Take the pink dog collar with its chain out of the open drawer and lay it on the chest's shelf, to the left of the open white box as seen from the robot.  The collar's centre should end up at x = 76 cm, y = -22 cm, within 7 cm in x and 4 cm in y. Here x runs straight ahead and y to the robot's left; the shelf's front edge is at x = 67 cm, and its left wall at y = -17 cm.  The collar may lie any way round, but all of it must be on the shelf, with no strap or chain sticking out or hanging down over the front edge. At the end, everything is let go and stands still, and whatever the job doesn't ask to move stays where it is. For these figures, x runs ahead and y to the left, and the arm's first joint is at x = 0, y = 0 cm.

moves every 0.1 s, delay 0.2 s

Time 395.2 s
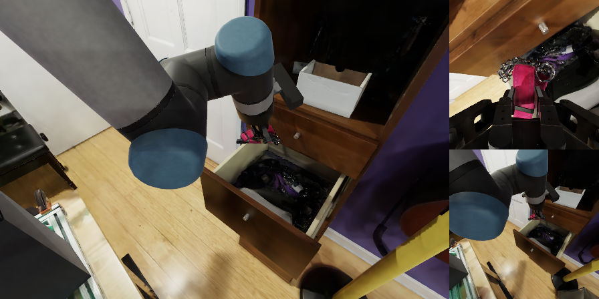C545 R519586359520589541533533412024

R490449514498505500490
R494467509499503500490
R496476506
R499488503
R500493502
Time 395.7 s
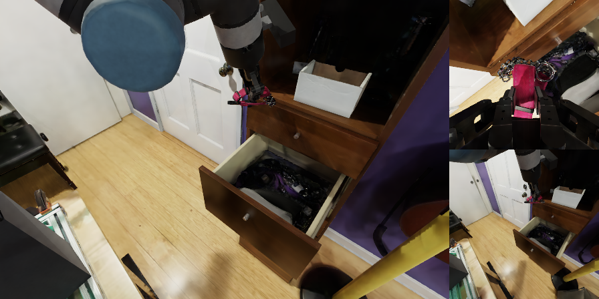C545 R515567364522590537525531408023

R501497501
R501497500
R501497500
R501497500
R501498500
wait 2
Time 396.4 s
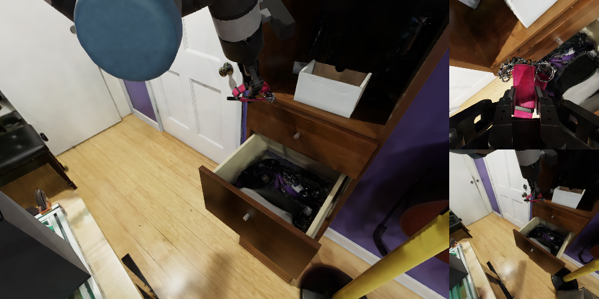C545 R515565365523590537526531408023

hold
R503500503
R506500507
R513501516
R518503523
R525505531
R528506534
R527506534
R524508531
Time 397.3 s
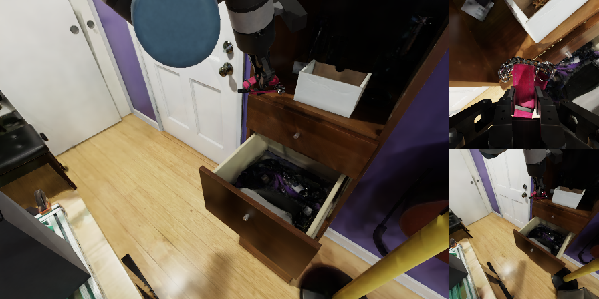C545 R525565375523590537526531409023

R521508527
R521508526
R520508525
R520509526
R518510523
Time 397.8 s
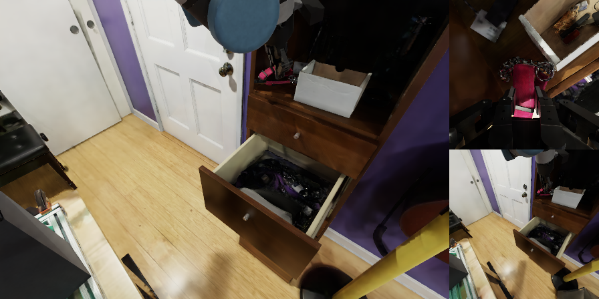C545 R535566388523590537526531409023

R516511521
R511511514
R507511510
R502508504
R500506502
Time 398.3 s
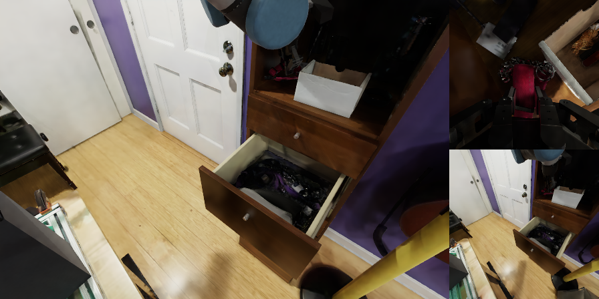C545 R542569396523590537526531409023

R499505500
R499505500
R499503500
hold
R500501500500499500514
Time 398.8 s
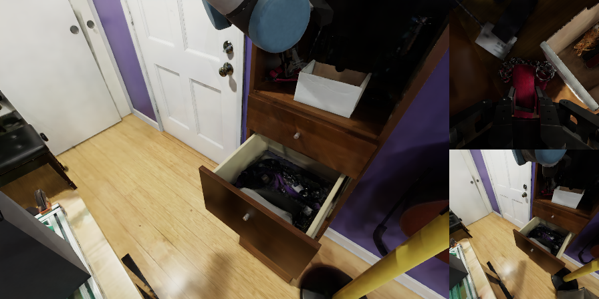C545 R543570397523590537526531408023

R500501500500499500511
R500500500500499500511
hold
R498494497
R497488495
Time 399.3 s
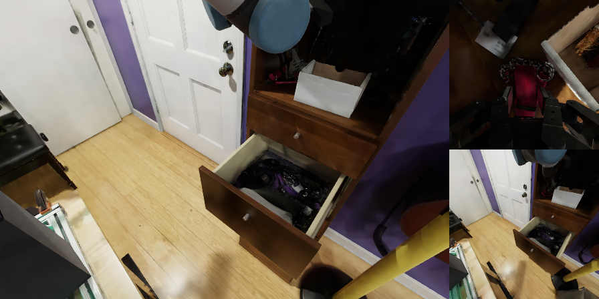C545 R542571397522590537526531409034

R490481484
R484478474
R472479458
R466483449
R465487448
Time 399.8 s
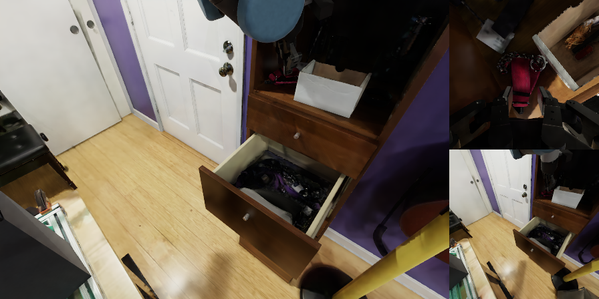C545 R537564389522590537526531409034

R470488454
R479491469
R486493479
R494496491
R497497495
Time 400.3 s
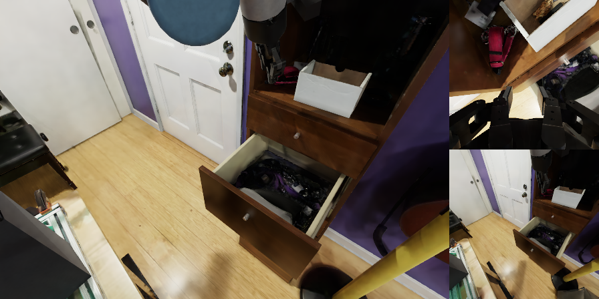C545 R525560371522590537526531409034

R499498499
hold
hold
hold
hold
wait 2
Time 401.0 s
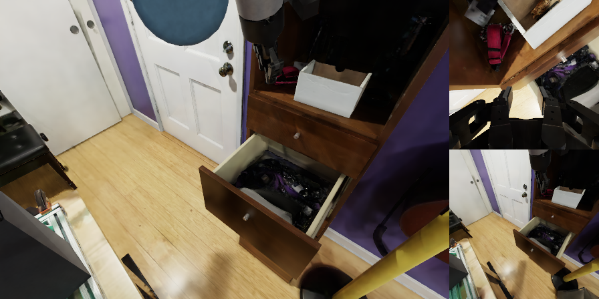C545 R524559370522590537527531409034

hold
hold
hold
hold
hold
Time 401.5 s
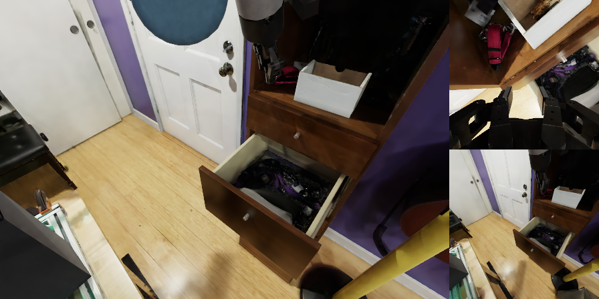C545 R524559370522590537527531409034

hold
hold
hold
hold
hold
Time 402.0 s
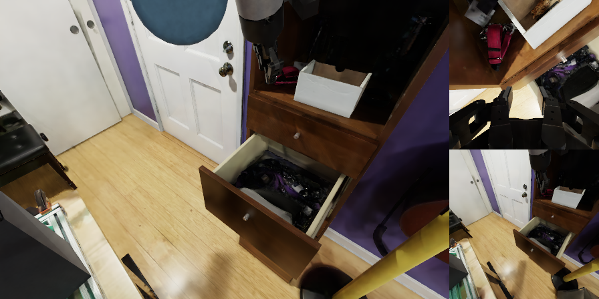C545 R524559370522590537527531409034

hold
hold
hold
hold
hold
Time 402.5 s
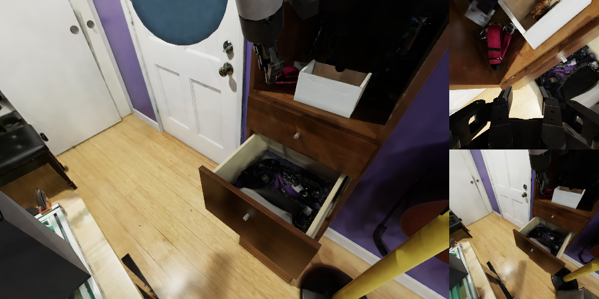C545 R524559370522590537527531409034

done
